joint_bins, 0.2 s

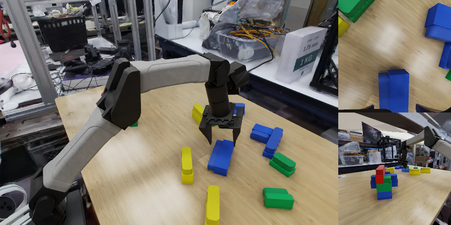R joints 2 142 136 -69 2 -40, 507 -16 62, 25 -3 -97, 65 -74 19, 72. Camera 161 -406 514, 34 76 -55, 90 -43 -5

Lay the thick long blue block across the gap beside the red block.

128 130 126 131 128 128 244
